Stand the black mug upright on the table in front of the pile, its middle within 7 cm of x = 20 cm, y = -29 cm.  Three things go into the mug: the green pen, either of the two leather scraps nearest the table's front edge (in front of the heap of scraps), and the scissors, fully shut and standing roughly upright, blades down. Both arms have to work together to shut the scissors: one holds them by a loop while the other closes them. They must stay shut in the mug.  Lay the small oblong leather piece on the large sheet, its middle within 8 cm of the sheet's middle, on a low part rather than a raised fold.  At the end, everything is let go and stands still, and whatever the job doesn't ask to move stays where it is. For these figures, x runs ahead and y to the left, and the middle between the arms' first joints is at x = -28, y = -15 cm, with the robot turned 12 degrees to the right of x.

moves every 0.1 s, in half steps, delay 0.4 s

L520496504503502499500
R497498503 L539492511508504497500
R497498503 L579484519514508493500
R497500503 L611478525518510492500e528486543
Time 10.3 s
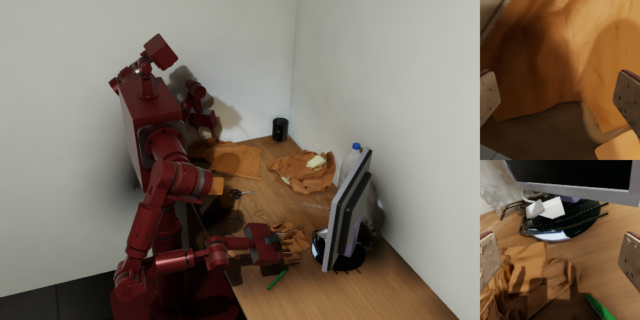C534 R540793546586537535524531408074e411768492 L458796737520597510587486453074e416781696

L623474528521510491500e530484555
L626476531523512490500
L627478532522512489500
L626480535522512489500
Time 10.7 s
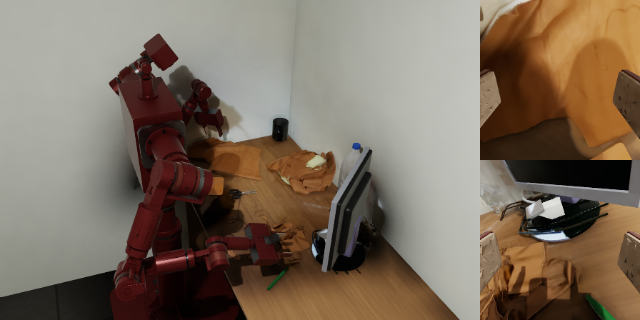C534 R540793546586537535524531408074e411769492 L474793740526595516584487447074e420779699

L627484542522512487492e532472556
L624488545522512489492e529468561
L620492550523512490487
L623494554522512487489
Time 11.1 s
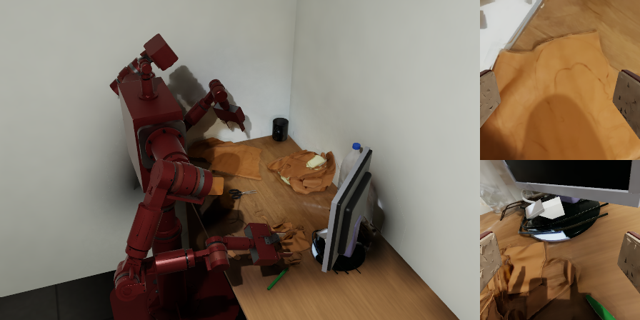C534 R540793546586537535524531408074e411769492 L498789745534590527578489439074e427774707

L622500555522512489486
L619500558523512490488
L597500548519508490491
L575500539514506493493
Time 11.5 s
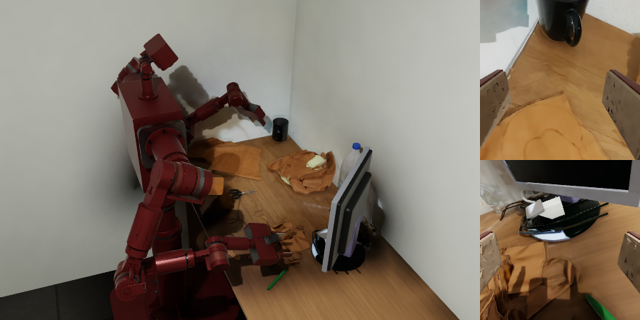C534 R540793546586537535524531408074e411768492 L530786756547579539570494429058e436766716

L539500522508504497500e514476519
L507500509e501492513
L497504507
L496504505
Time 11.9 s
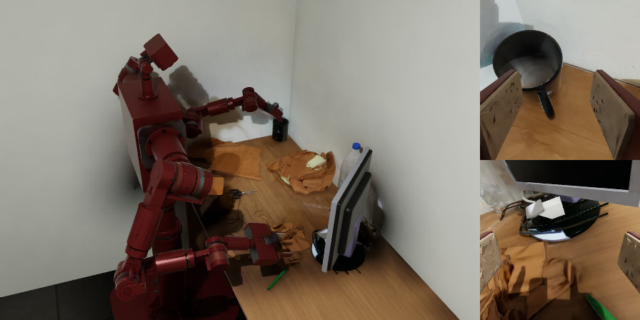C534 R540793546586537535524531408074e411768492 L550786764555571545565498424042e443759720

L498504506
L498504506
L497502503
hold
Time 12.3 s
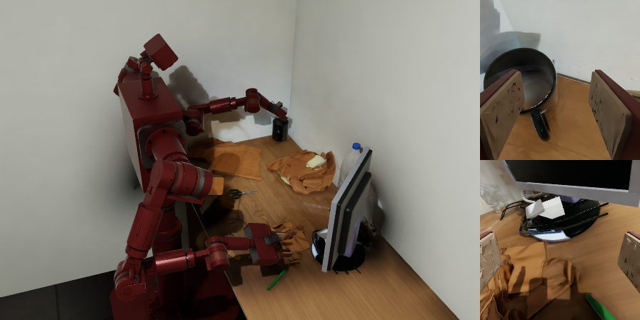C534 R540793546586537535524531408074e411768492 L553786765556569546563499423041e444756722

hold
hold
L504510506
L511520511
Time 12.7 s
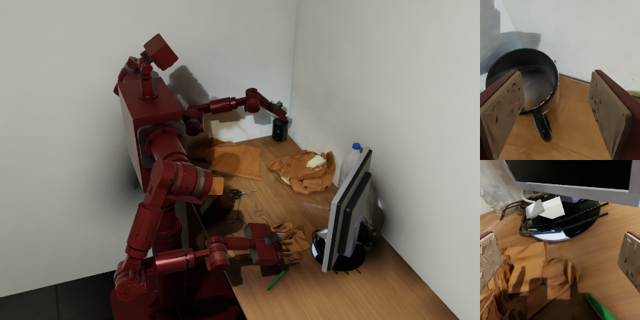C534 R540793546586537535524531408074e411768492 L553786766556569546564500423041e444756722

L519540518
L526556526
L524554525
L522546520
L516536513
L512526507
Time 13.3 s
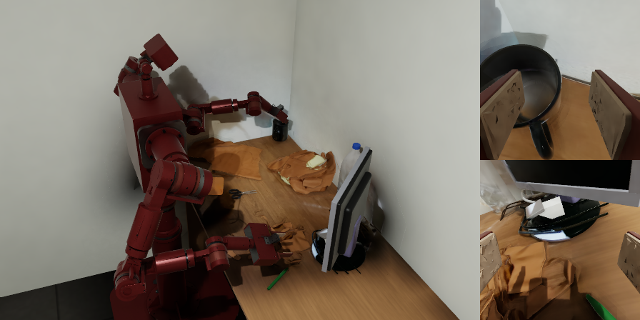C534 R540793546586537535524531408074e411768492 L556795771555569546564500423041e446754723

L507510503
hold
hold
hold
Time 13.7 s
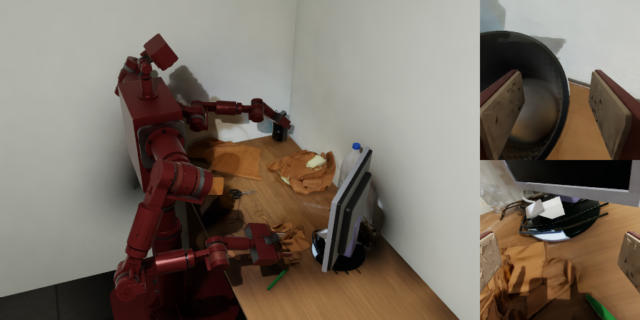C534 R540793546586537535524531408074e411768492 L560804774556569546564500423041e449750723

hold
L500500500500500500460
L500500500500500500460
L500500500500500500486
L500500500500500500490
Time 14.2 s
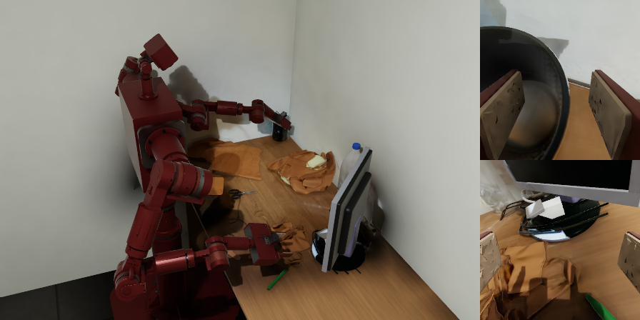C534 R540793546586537535524531408074e411768492 L560804774555569546564500423041e450749722

L501500498500500500490
L500500500500500500490
hold
hold
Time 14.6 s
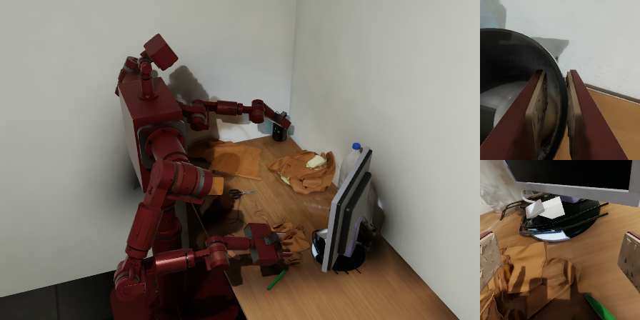C534 R540793546586537535524531408074e411768492 L560804774556569546564500423011e450749722

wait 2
L500488496
L499476491
L492458477
L484444464
L457460442
L431478425
L418488413
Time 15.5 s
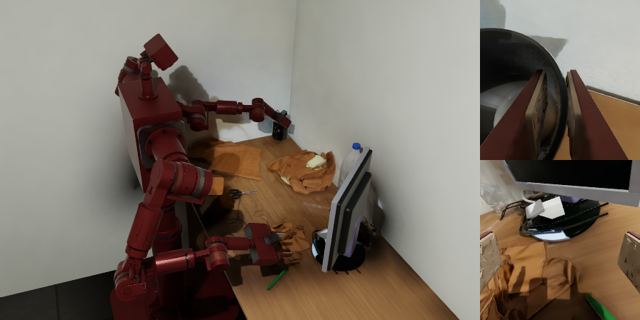C534 R540793546586537535524531408074e411768492 L559798771555570546564499423011e448752721

L413492411
L421494408e447548472
L428494405e455536473
L441496401499504502490
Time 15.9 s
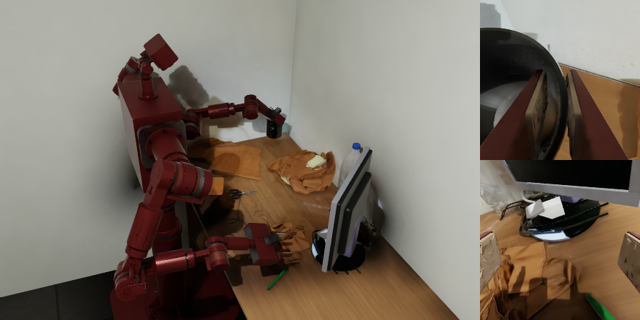C534 R540793546586537535524531408074e411768492 L549791758556569546564499423011e440761718

L451496396
L467496390500512500490
L477498385500518500490e480510479
L487502381500518500490e493502486
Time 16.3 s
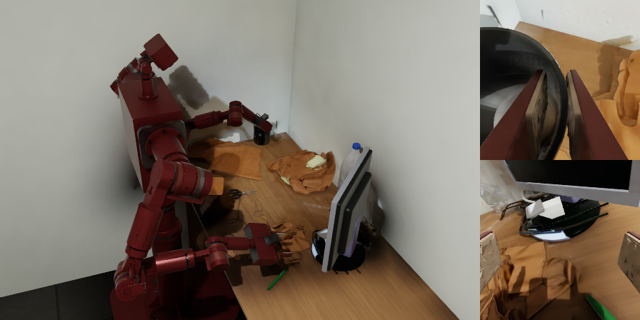C534 R540793546586537535524531408074e411768492 L531789735556570545564500423011e429772710

L499504379502520501490
L503504379500520500490
L507502376500518500490
L512508378500520500490e524484484
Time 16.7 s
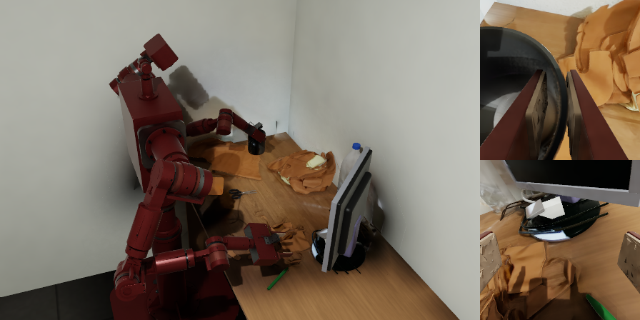C534 R540793546586537535524531408074e411768492 L526788713560570540556499417011e425775702

L517512377500526500490e529482499
L525516383502538501490
L530520383500548500490
L535524385500550500490
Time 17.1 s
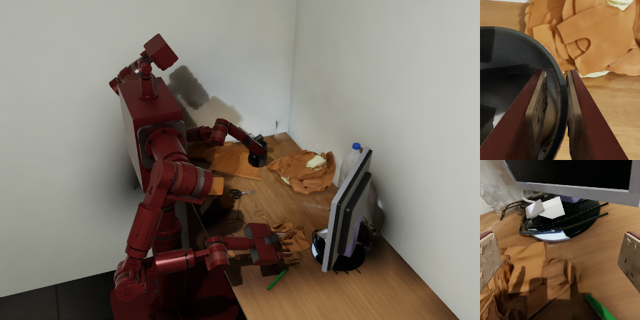C534 R540793546586537535524531408074e411768492 L528789682566570529542498409011e427774694

L540528385500550500490e539472520
L534528404500540500490e542470523
L527528427501532498490
L515528457501516498490
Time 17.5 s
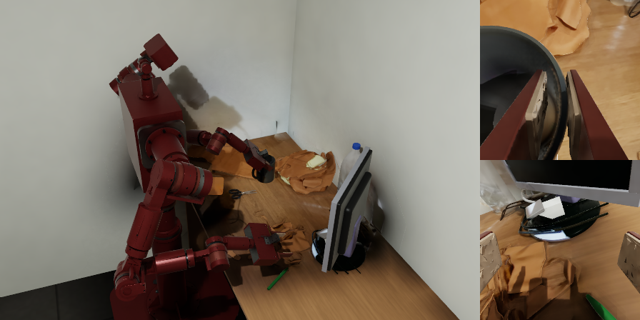C534 R540793546586537535524531408074e411768492 L533793660571570510514499401011e430771694

L506528481
L504522489e515488510
L504518491e519484516
L503506497
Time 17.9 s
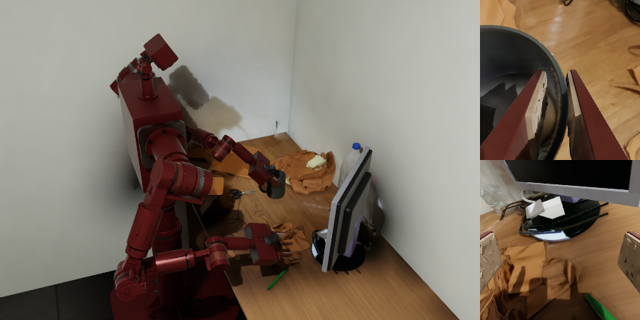C534 R540793546586537535524531408074e411768492 L540799642571569490487500401011e437766696

hold
hold
hold
hold
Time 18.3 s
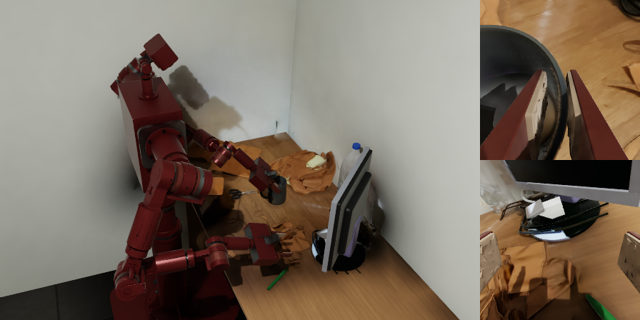C534 R540793546586537535524531408074e411768492 L540804639571569490486499401011e439765696

L500500500500500500518
L498500499500500500518
L500500500500500500505
Le509492510
Le509492510
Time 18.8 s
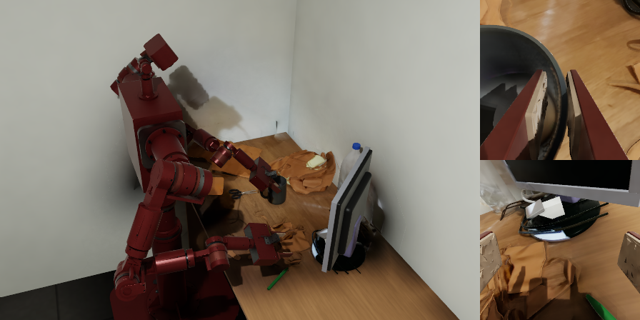C534 R540793546586537535524531408074e411768492 L540804639571569490486500401023e439764697

hold
hold
hold
hold
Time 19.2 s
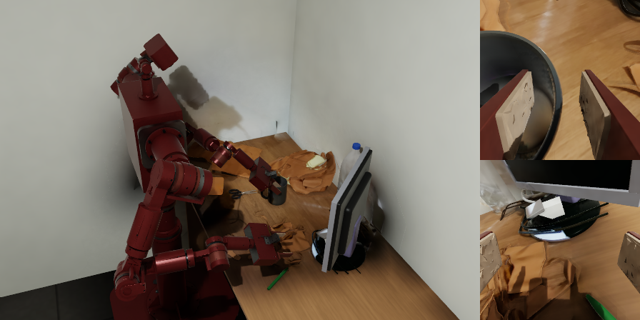C534 R540793546586537535524531408074e411768492 L540803638572569490486500401029e440764697

L496480500
L491460501
L460456514502498512500
L430456524502498522500e519482529
L402482534501496535500e515486532
L381508545504494545500
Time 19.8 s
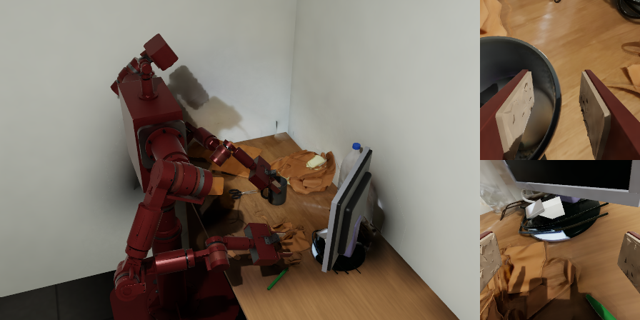C534 R540793546586537535524531408074e411768492 L539799638572569489485500401029e441763699

L376518547505492547500
L376522545505492547500
L377530543503494540506
L378536542503496536506e470524527
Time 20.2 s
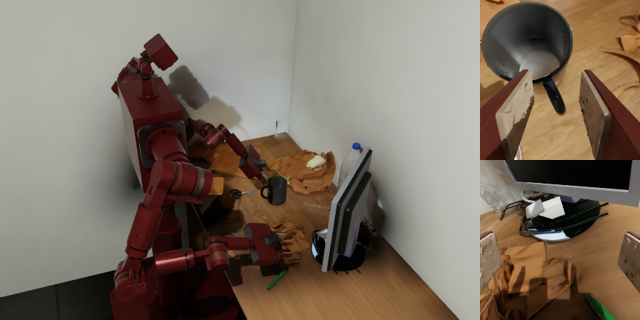C534 R540793546586537535524531408074e411768492 L523794644556582492488499401029e442761703

L380540542503496536508e465526527
L381542543504496534506
L400536535501496529505
L422528527502496522500
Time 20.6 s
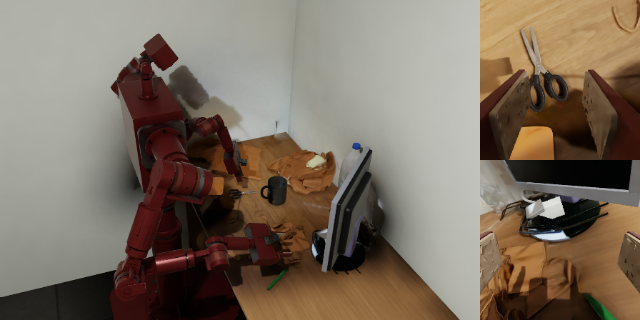C534 R540793546586537535524531408074e411768492 L496799654527596497494499400033e438765705

L460514514502498512500
L490504503
hold
hold
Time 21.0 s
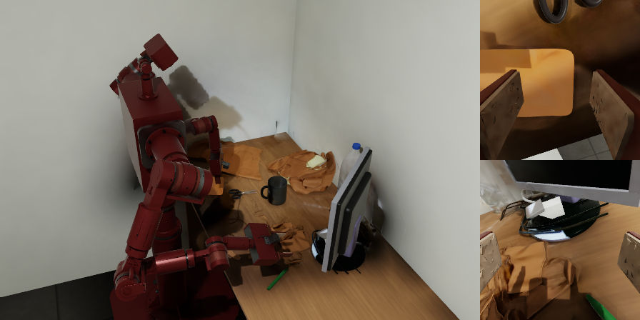C534 R540793546586537535524531408074e411768492 L471808663502600500497500400044e430771709

L498510495
L495522491
L488542480500498500491
L485558473500498500491
L488554480
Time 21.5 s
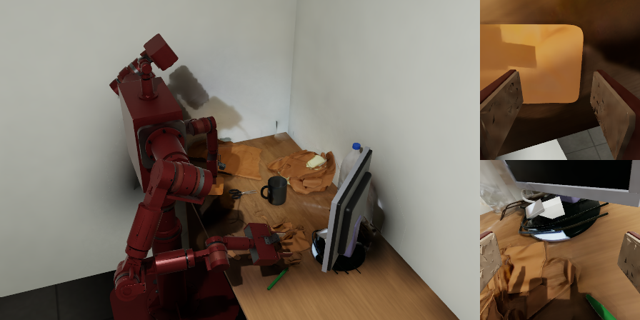C534 R540793546586537535524531408074e411768492 L469809663501600500497500400044e428772710

L493546491
L497530497
L498514499
L500506500
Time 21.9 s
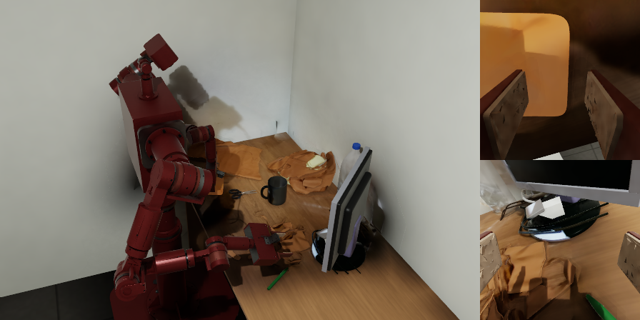C534 R540793546586537535524531408074e411768492 L467818659501600499498499400036e425774709

hold
hold
hold
L500500500500500500464
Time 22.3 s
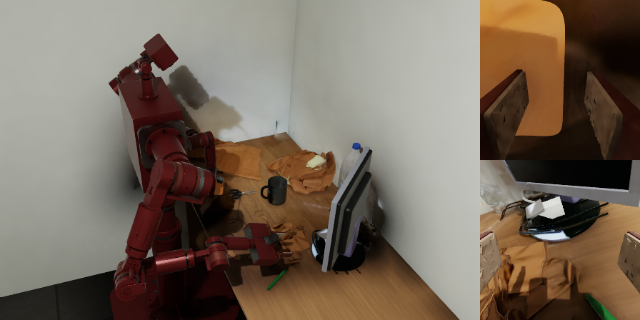C534 R540793546586537535524531408074e411768492 L467824658501600499499499400036e422775709

L500500500500500500464
L498500499500500500490
L500500500500500500492
L500500500500500500492
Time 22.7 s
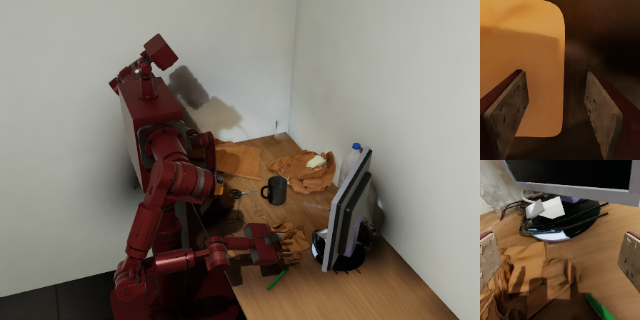C534 R540793546586537535524531408074e411768492 L467824658501600499499499400010e422775709

L500500500500500500492
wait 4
L499484504
L499466508
L500434515
L502406522
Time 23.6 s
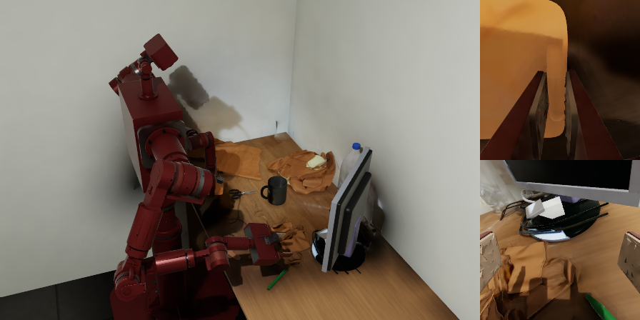C534 R540793546586537535524531408074e411768492 L467824658501600499499499400009e423775709

L501394524
L501390524
L510414530499478497492
L516438535498456495492
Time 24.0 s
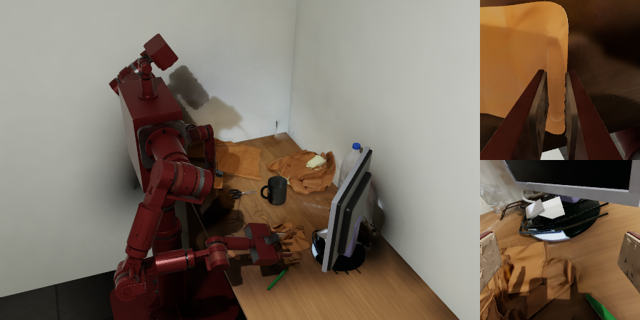C534 R540793546586537535524531408074e411768492 L466811661500600500498500400009e426773708

L521466539497434492492e506494511
L526486543497418492492e497502518
L526490547497416492492
L524490546495414491492
